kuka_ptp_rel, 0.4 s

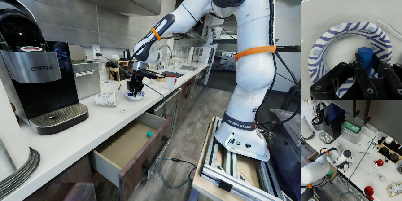R joints -12 18 14 -122 16 144 2, 587 63 26, 6 25 -97, 24 94 26, 28. Camera 103 649 334, 46 -79 -41, -84 -53 7

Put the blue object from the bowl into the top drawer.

PTP_REL {A1 -1.13, A2 -5.54, A3 -0.06, A4 -0.22, A5 0.29, A6 -5.43, A7 0.01}
GRIP(0.1)
